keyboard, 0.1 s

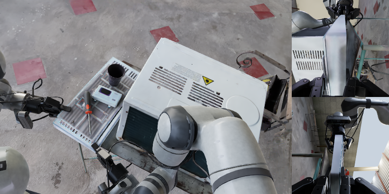R -71 979 346, -69 -6 72, 5 -100 -4, 21. L -200 971 497, 99 1 -16, -2 100 -2, 36. Camera 1007, 12 85 52, 99 -14 0

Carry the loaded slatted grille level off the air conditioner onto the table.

R> x21 L> s1 x36
